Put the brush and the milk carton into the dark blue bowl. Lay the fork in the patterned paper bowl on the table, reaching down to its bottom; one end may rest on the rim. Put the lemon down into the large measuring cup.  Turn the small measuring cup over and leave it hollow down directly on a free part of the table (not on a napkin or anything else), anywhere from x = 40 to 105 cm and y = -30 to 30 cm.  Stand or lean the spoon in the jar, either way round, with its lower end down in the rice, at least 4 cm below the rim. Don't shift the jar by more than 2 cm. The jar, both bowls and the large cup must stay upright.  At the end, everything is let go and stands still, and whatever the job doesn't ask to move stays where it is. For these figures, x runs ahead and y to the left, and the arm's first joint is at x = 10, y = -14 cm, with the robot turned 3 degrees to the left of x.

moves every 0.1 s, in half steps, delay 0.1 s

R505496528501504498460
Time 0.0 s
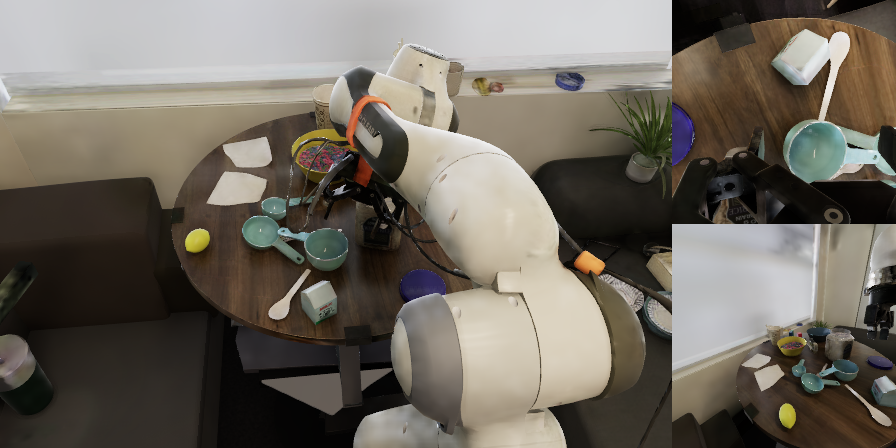C545 R510680426468593485407472524088e543605318

R510494553503508495460
R522486606506516490460
R531480651509524485466
R540476682508530483475
R544478697508532483484
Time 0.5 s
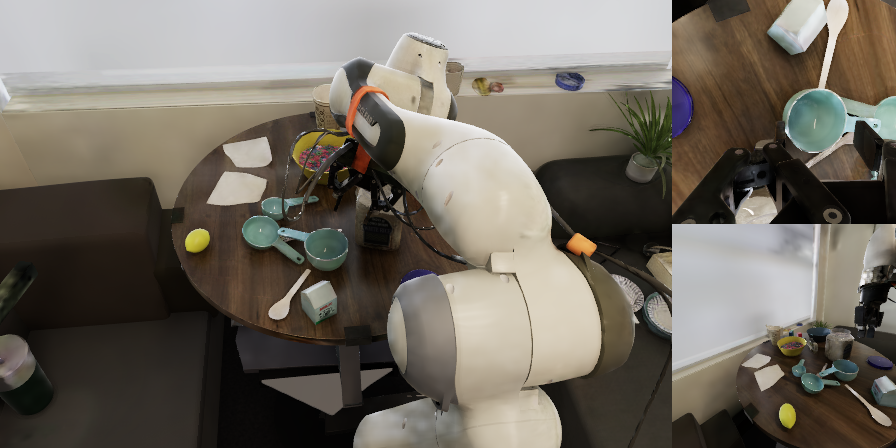C545 R512678438470595491408474530053e543604325

R545482703508532483494
R546486705510532483500
R545506701509532485500
R546526697509530487500
R544560685508526490500
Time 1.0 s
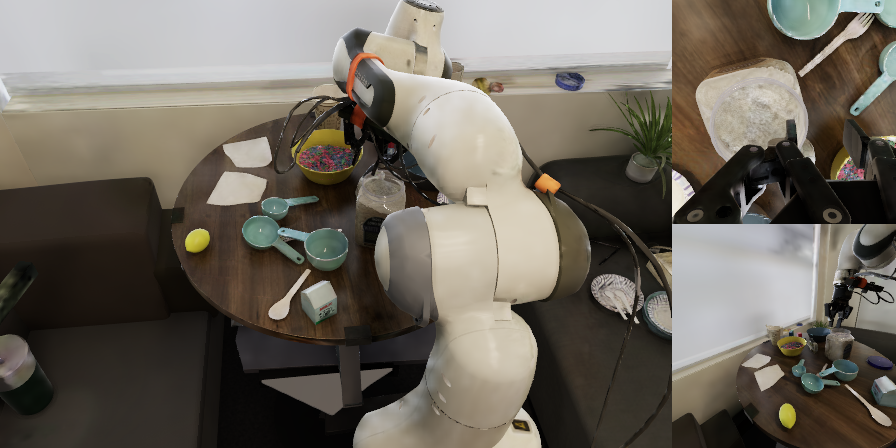C545 R520677471478598503413479545042e542607348

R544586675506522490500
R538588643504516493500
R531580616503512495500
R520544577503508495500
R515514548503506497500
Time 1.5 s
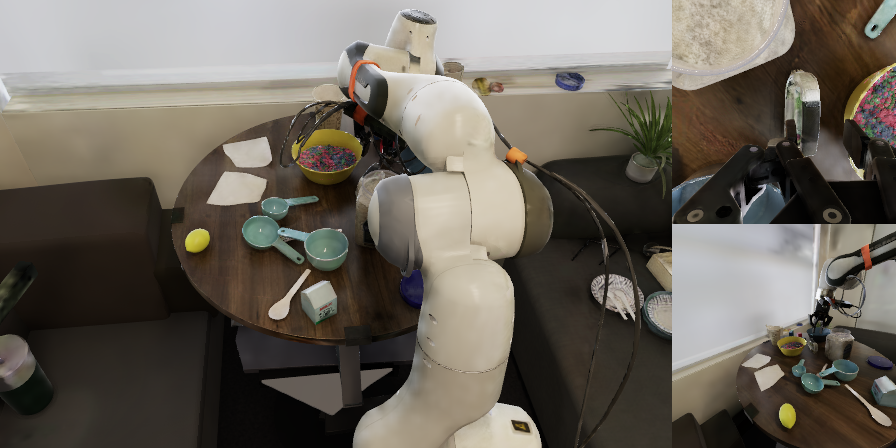C545 R526693495482598508417481553042e541615370

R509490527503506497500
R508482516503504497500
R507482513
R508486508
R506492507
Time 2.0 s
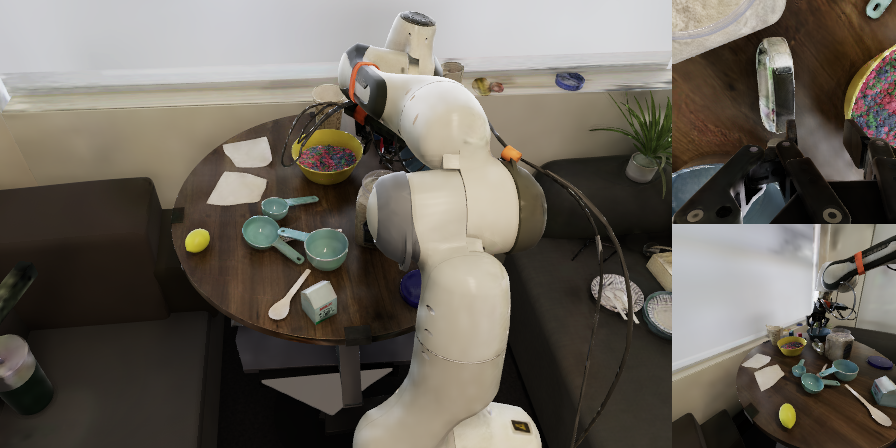C545 R527694499483598510418481553042e541617373

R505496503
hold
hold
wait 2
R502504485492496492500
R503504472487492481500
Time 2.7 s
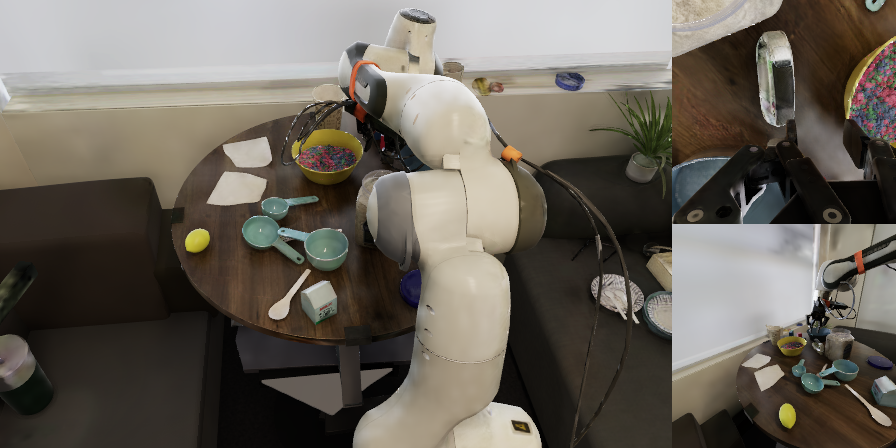C545 R528694500485598510418482554042e541617373

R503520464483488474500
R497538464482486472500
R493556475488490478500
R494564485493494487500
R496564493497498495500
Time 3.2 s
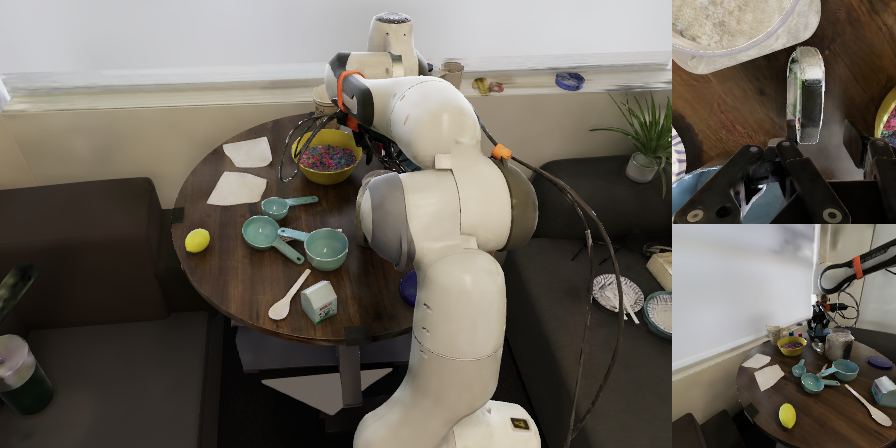C545 R529699495499600501413499550042e539618375

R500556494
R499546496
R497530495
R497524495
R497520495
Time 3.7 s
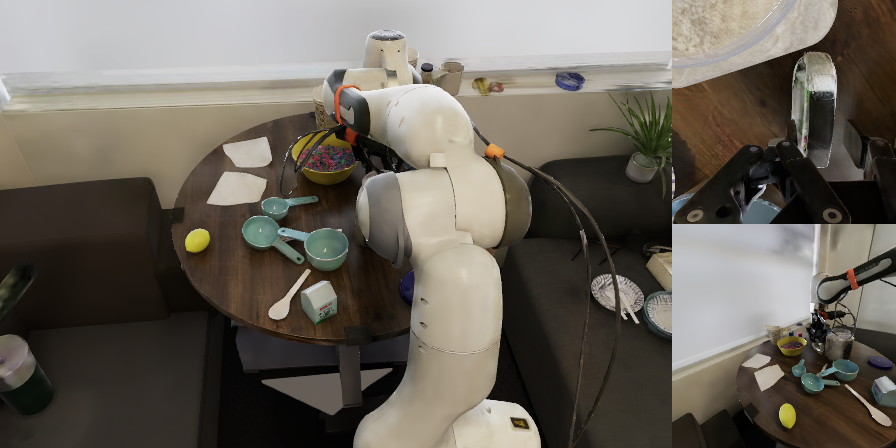C545 R529707494500600498413501550042e539620378

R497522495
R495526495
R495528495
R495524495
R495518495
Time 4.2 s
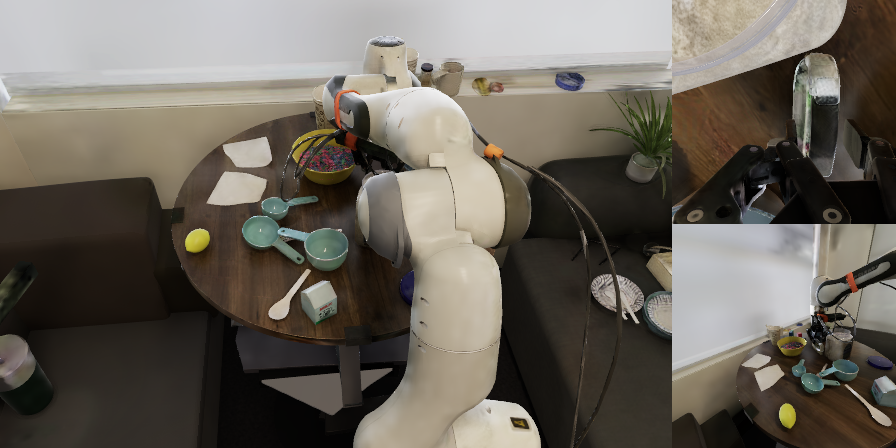C545 R529711494500600498413501550042e539620378

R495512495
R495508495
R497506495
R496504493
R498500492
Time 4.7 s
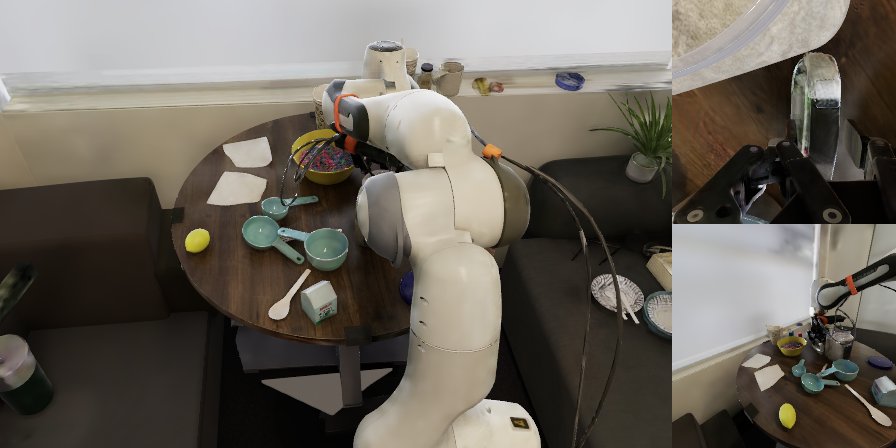C545 R529713495500600499413501549042e538620378

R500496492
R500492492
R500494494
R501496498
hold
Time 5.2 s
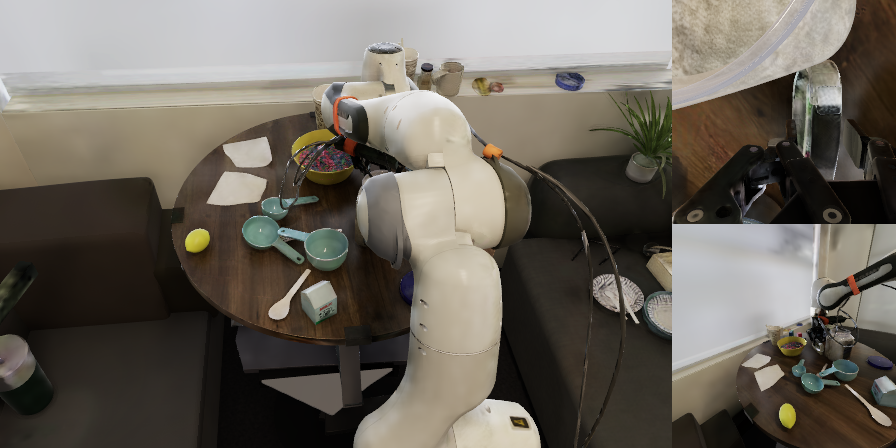C545 R529712494501600500413501549042e538619377

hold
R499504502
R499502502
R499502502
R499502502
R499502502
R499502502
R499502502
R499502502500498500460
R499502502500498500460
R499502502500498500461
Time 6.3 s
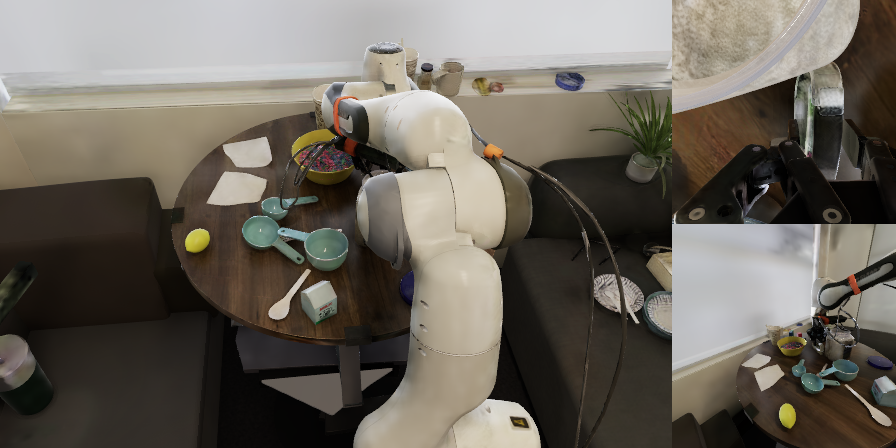C545 R529712493501600500413501549035e538619377

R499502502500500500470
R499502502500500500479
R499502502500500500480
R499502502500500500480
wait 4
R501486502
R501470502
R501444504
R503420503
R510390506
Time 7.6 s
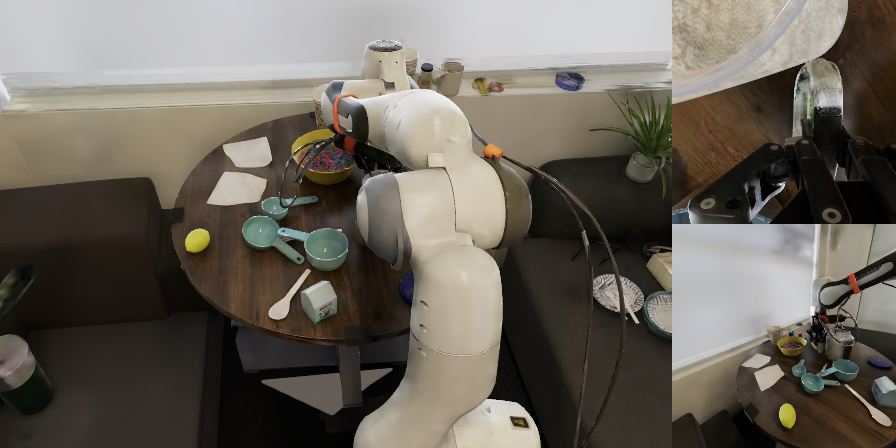C545 R528710495501600501413500549020e538619377

R519368508500500500490
R550360524
R582362536502500499490
R622404548
R648448560
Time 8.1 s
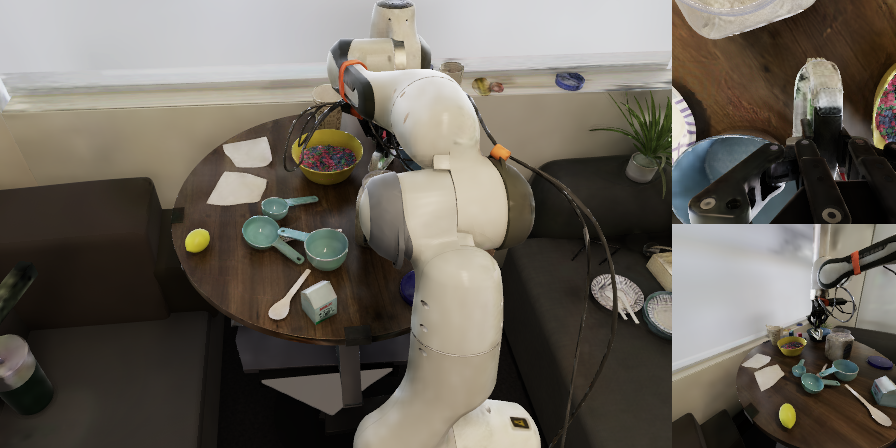C545 R534689499501600504413499550020e540620377

R662494565499500502490
R662520567499498502490
R636524555
R606516542499498504490
R559500526
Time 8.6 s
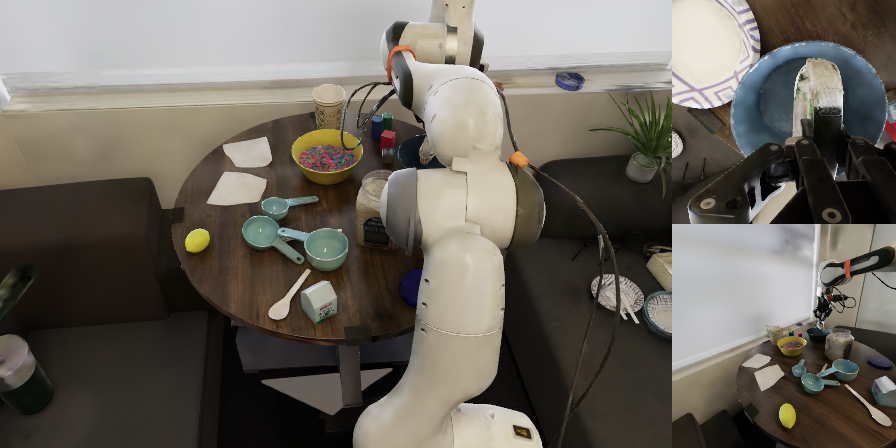C545 R564690510503600505414499551020e547628387

R524486512
R503478503
R497476497
R499480496
R501488498
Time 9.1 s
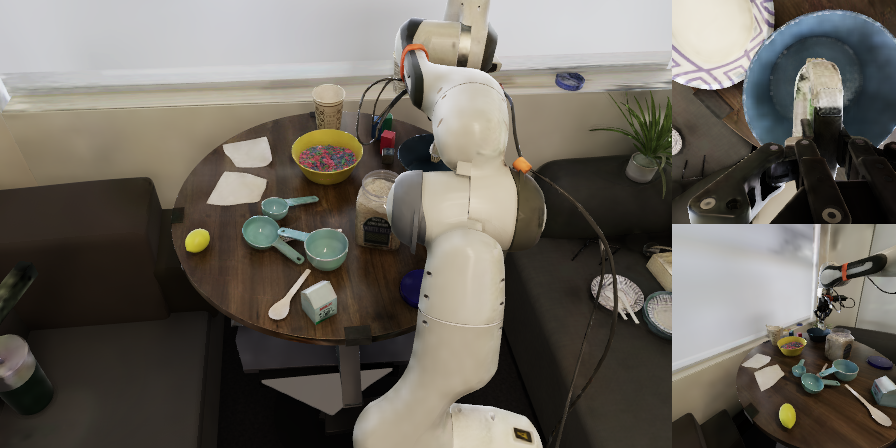C545 R569690512501600505414498550020e550633391

R504498499
R506506498
R506508498
R504504499
hold
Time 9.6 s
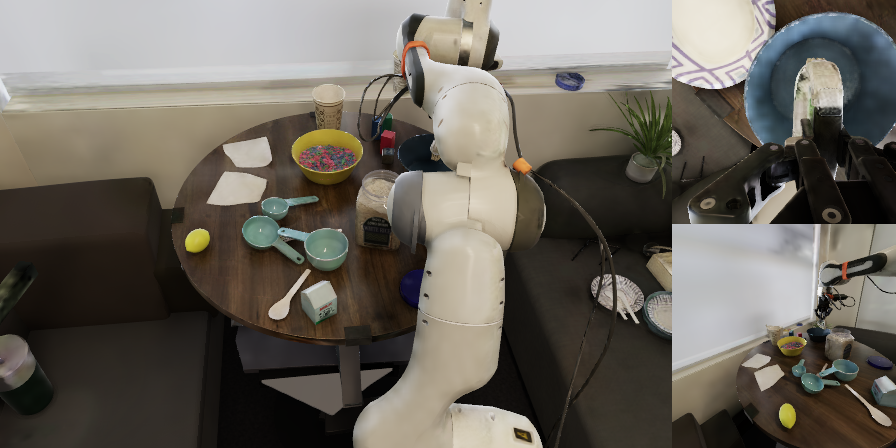C545 R569689512500600505413498550020e550633391

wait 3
R500528500496500499490
R500558500492500500490
R500560500492500500490
R502572499492500500490
R502568499
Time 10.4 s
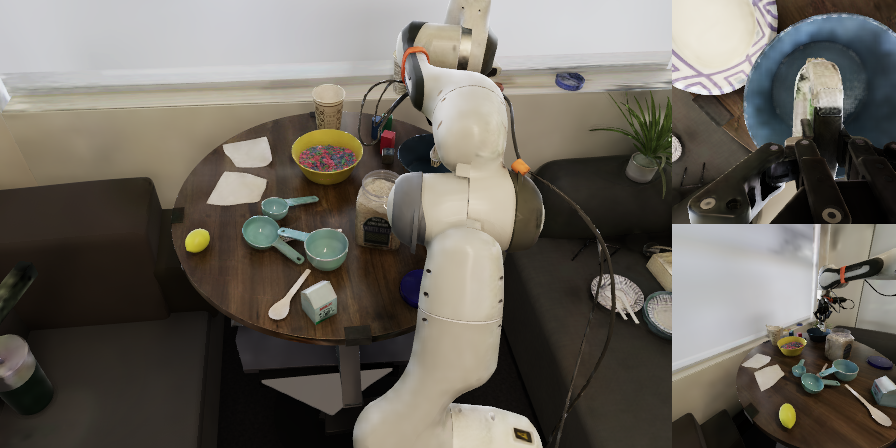C545 R569695512500600502413499550020e550635393

R502560501
R502554501
R502546499
R501534498
R501528496
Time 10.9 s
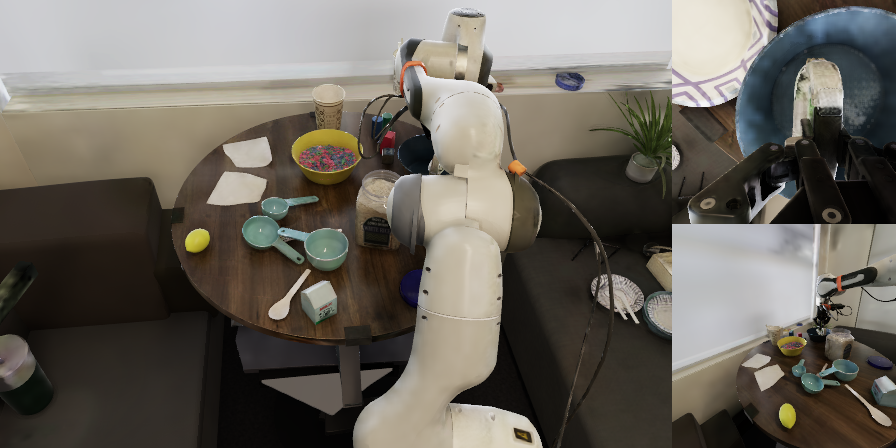C545 R569705512500600499414500550020e550638394

R499526496
R499526496
R499526496
R499526496
R499524496
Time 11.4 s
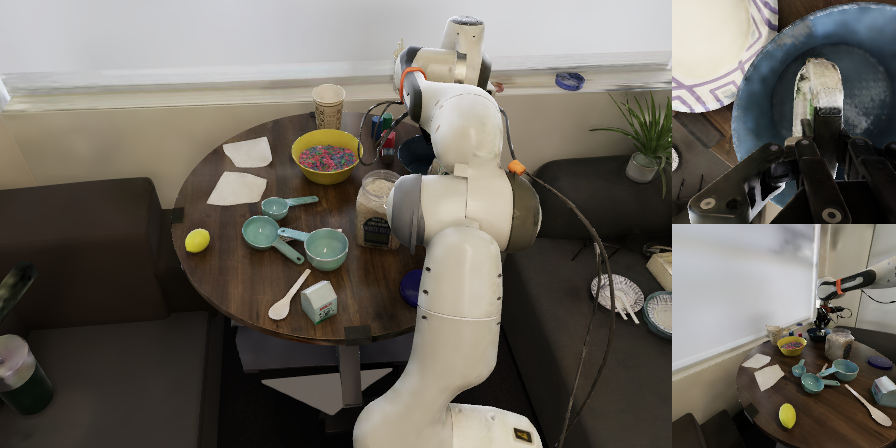C545 R570708513500600499414500550020e550638394

R499518496
R499514496
R499510496
R497508497
R497508497
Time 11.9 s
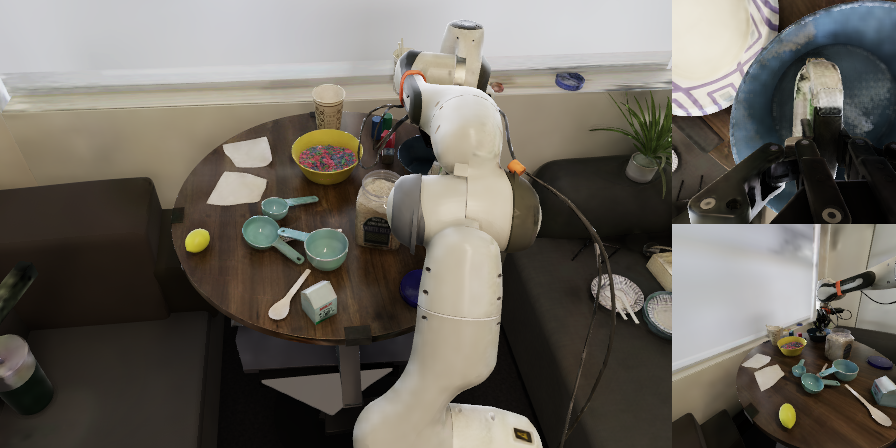C545 R570710512500600499414500550020e550638394

R497506497
R497506495
R497502495
R496496493
R497496495
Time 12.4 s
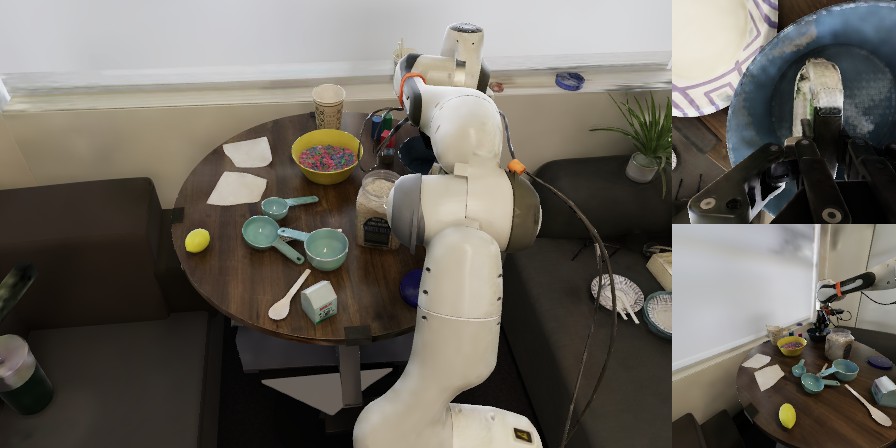C545 R570711513500600500414500550020e550637394

R498498494
hold
hold
hold
hold
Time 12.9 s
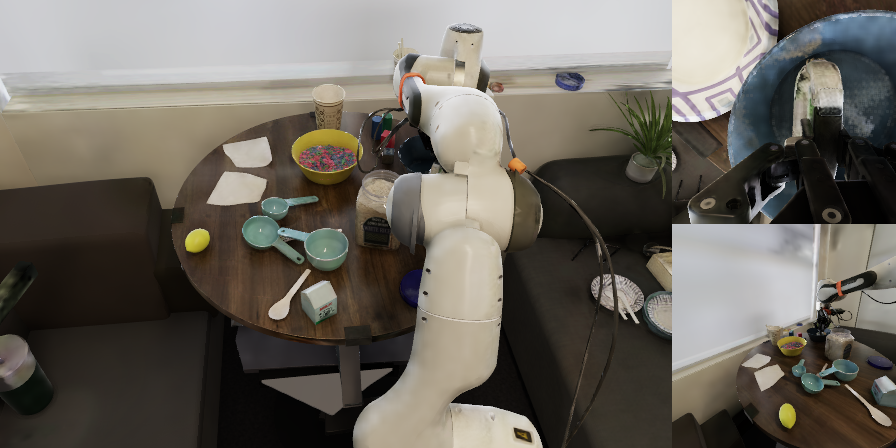C545 R569711512500600500413500550020e550636393

hold
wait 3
R501500502500500500532
R501500502500500500532
R501500502500500500532
R501500502500500500523
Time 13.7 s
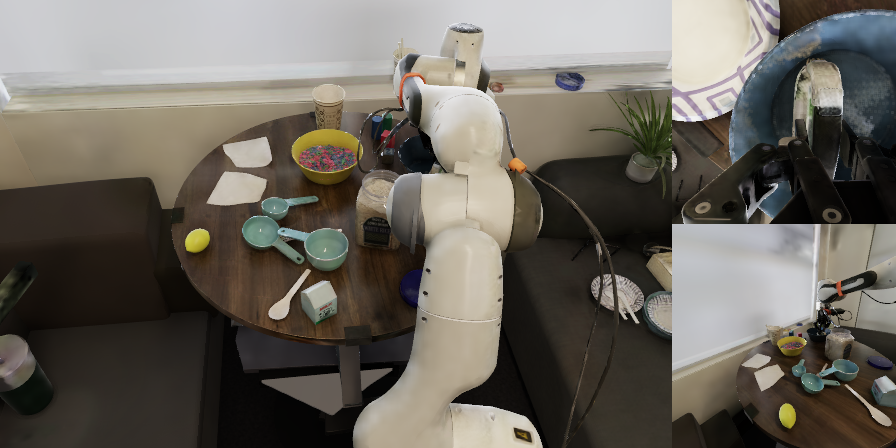C545 R570711512500600500414500550033e550636393

R501500502500500500515
R501500502500500500506
hold
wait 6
R499474502
R499448502
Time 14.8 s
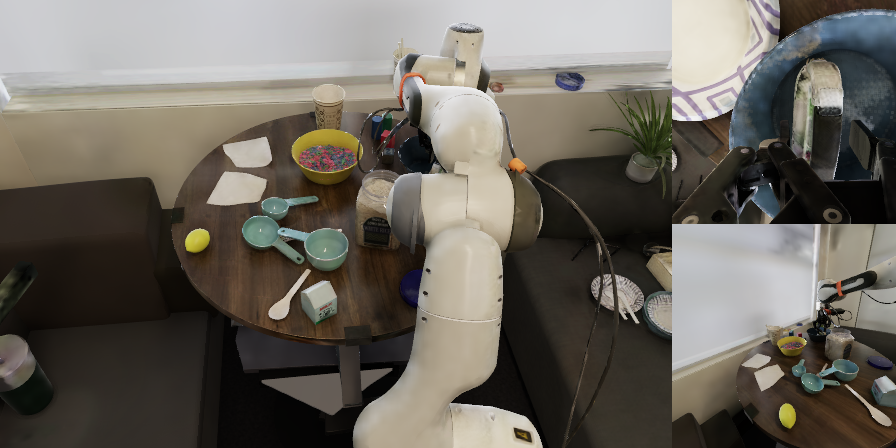C545 R570711512500600500414500550052e550636393

R491404488500494500500
R480370470498488501500
R450374428498470499500
R426392393496456499500
R408422361496446499500
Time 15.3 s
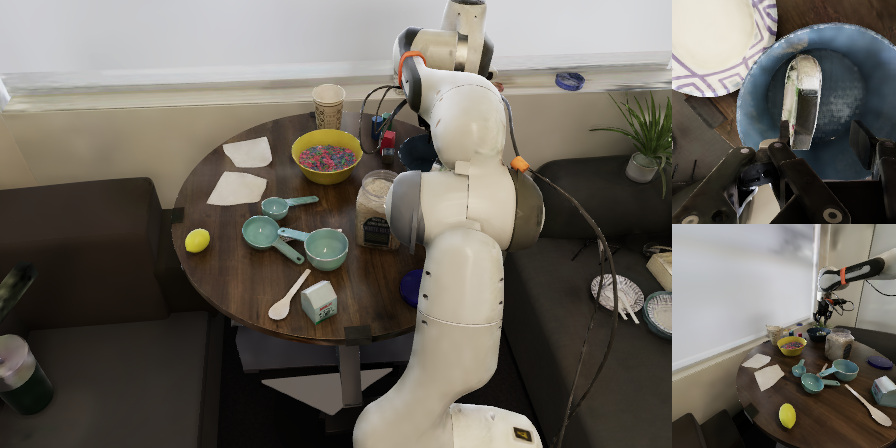C545 R566693510500600503409499542052e549631389

R399444336493442498500
R397462322493440498500
R398472318497438497500
R402482317499438496500
R406490316501440496500
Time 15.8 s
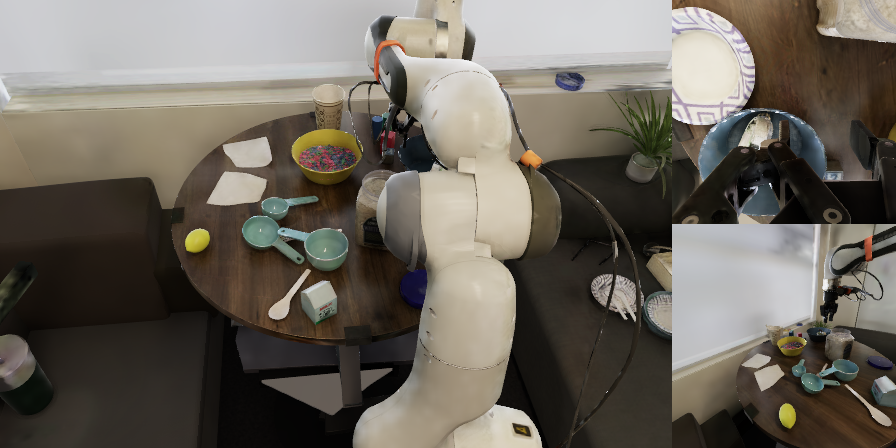C545 R547680488498600501400498507052e544614368

R410498315500442494500
R412506316502444493500
R413518320502448493500
R412526324503452495500
R412538329505458495500
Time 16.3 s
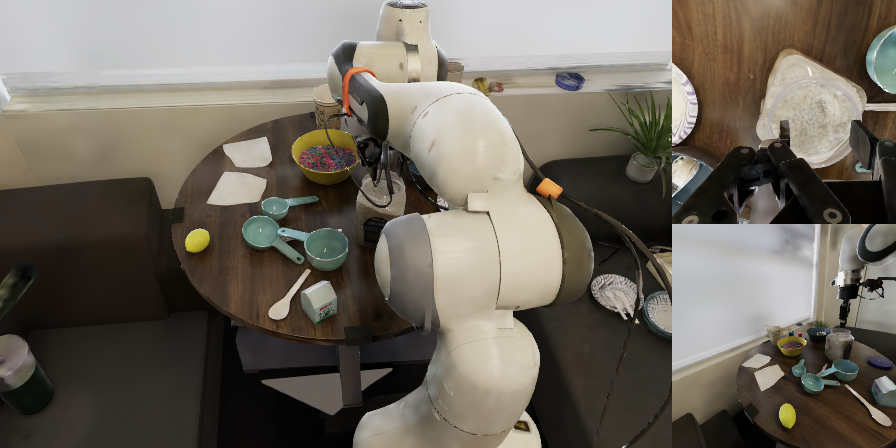C545 R528678459498600498404498472052e541605341

R409546336505464497500
R406554339506470498500
R407560342504472499500
R408566348504476499500
R409568352506478498500
